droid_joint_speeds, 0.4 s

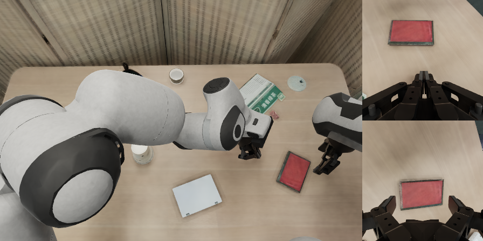R joints -79 -1 53 -147 3 131 45, 347 -414 113, -22 12 -97, -86 46 25, 85. L joints -4 33 -42 -122 -25 152 54, 376 -231 80, -27 -48 -83, -89 46 2, 1. Camera 121 -3 880, 42 2 -91, 2 -100 -2

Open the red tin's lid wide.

[0.00, 0.00, 0.00, 0.00, 0.00, 0.00, 0.00, 0.00, 0.08, 0.35, -0.17, 0.21, -0.13, 0.03, 0.23, 1.00]
